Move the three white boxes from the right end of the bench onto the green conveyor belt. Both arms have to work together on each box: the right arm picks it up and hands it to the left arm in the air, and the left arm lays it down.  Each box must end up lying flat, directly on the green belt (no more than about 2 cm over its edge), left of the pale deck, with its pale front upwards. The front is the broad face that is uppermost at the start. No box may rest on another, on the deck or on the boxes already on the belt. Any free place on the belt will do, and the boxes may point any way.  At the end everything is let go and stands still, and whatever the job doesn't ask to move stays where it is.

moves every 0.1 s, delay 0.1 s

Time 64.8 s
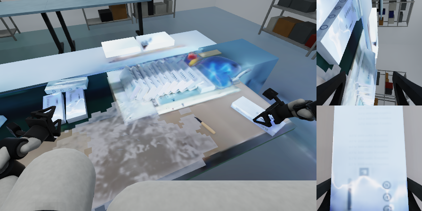C546 R619644370466582546582502557088e612572267 L402615355508518598506402517063e440603238

R490463501503496498490 L524485505506512502500
R487462502503494498490 L524488504505512502500
R493477500501497498490 L516492504503508502500
R488481500502496499490 L515493503503507501500e501500506
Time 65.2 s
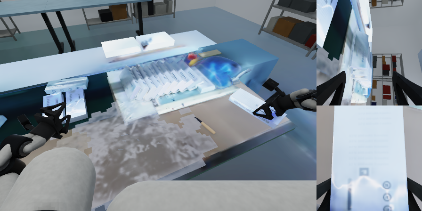C546 R613631371465581546578498562088e616567264 L411611356523512597510401510063e439603239

R478478500503493499490 L521492503503510501500e501500507
R472472502504490498490 L523490504505510501500
R485479502503494498490 L514492503504506501500
R483481502503494499490 L515494503503507501500
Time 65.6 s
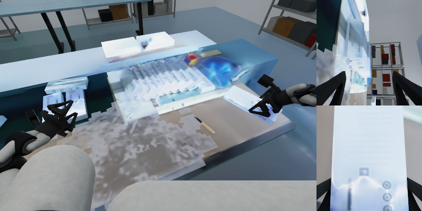C546 R605625370461581544571496570088e617564262 L419610357534509594513401505063e439602241

R475480502504491499490 L520493503503510502500
R465476503505488499490 L524492504504512502500
R478483502503492499490 L514493503503508501500e502500510
R478484502503492498490 L515494502503507501500e504501511
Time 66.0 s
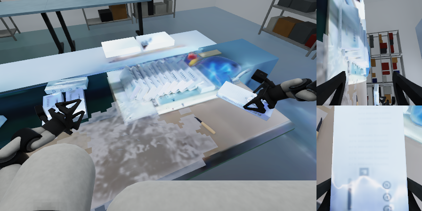C546 R595619371457579543563492577088e618562262 L426609358546506588515401499063e437601242

R472485502504490498490 L519493503504508500500
R462481502505487499490 L524492503504511501500
R476484503504491499490 L516494503503508501500
R475485503504491499490 L513493503503507501500
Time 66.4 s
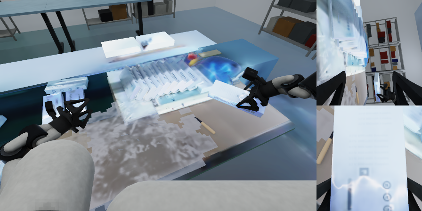C546 R584615371453579540551487585088e618561264 L435607359557504582516402493063e437601246

R469486503504489499490 L519495502503510501500
R459483502505487500490 L525494503504512501500
R474486503504492500490 L514493503503507501500
R475487503504492499490 L515494502503507501500
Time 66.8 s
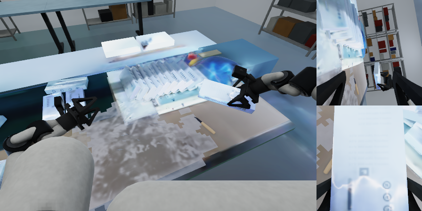C546 R574613371449578537540484590088e616562266 L441607359566502575516402488063e434600249

R469488503505489498490 L521495502504510502500
R458485502506486500490 L526494503504512501500
R473487502504491500490 L513493502503507501500
R476489502504492500490 L513494502503507501500
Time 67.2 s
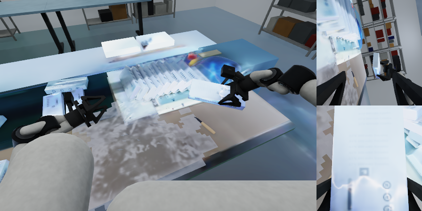C546 R561610372445577533526478594088e614563270 L450606360575500566516403481063e432597252

R469489503505489499490 L520496502503510501500
R460489502505487499490 L526495503503513502500
R459489503505487499490 L524493504504512502500
R463490504505488499490 L524493504505511502500
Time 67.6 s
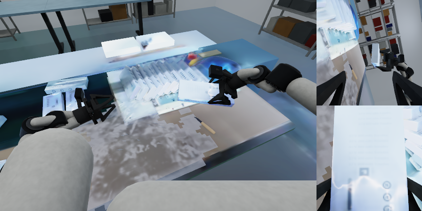C546 R548609372443577528510473596088e610565274 L459606361584500554515404475063e429594257

R463489504505488499490 L525495504505511501500
R462490503505487499490 L524495505504511501500
R464492503505488500490 L522493506504510502500
R470493503505490500490 L519492506505509502500
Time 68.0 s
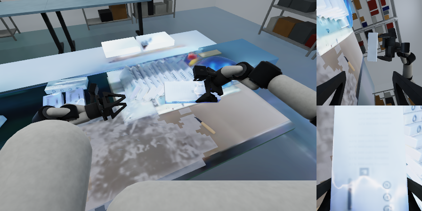C546 R535608373440577523495468594088e606568280 L469606362591499541513405470063e427590263

R476493503504492500490 L515494504504507501500
R481493502503494500490 L512495504503505500500
R484494502502495500490 L510496504502504500500
R487495502502496499490 L510495503502504500500
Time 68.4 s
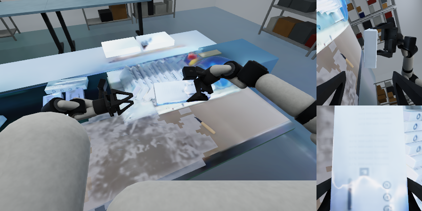C546 R526607374438576520484464592088e601569284 L476606363595500531512407465063e427587268

R489495502502496499490 L508494503502503500500
R491494501502497500490 L507495503502502499500
R492495502501497500490 L507496502502502499500
R492496502501497500490 L508496501502503499500
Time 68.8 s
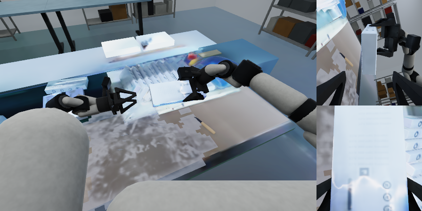C546 R522607374438576518480463591088e599570286 L479606364596501528511407464063e427586271

R491495501502497500490 L507495502502503499500
R493494501 L505495503
R497495501 L502495502
R499495501 L501497500
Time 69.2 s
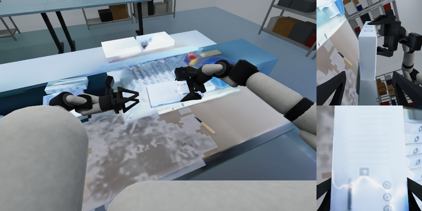C546 R520607374438576517478462590088e598570287 L481605364597500526510408463063e428585272

R499495501 L501497500
R500496502 L501497500
R500496502 L501497500
R499496501 L501497500
R499497500
R499497500
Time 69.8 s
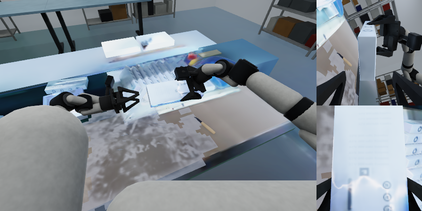C546 R520607374438576517478461590088e598570287 L481605364597500525510408462063e428585273

R500498500
R499498500
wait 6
L508500502
L516501504501500500500
L520501505
L518500505
L515499506
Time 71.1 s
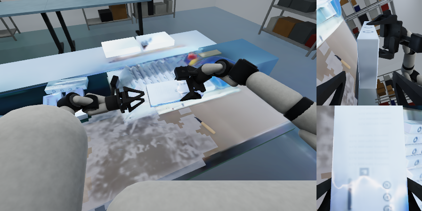C546 R520607374438576517478461590088e598570287 L487606366597498525508408462063e431587274

L513499505501500501500
L510499503
L507500503
L507500502
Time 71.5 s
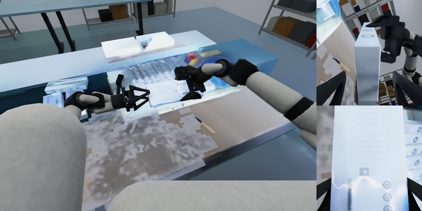C546 R520607374438576517478461590088e598570287 L492605367597498525508408461063e433588275

L508500502
L508500502
L507499502
L503499502501500501460
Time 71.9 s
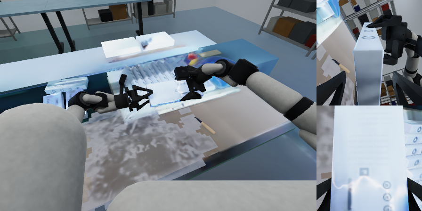C546 R520607374438576517478461590088e598570287 L494606368597498525508408461063e434589276

L501499501501500501460
L500500501500500501467
L500499500500500501487
L501499500500500501487
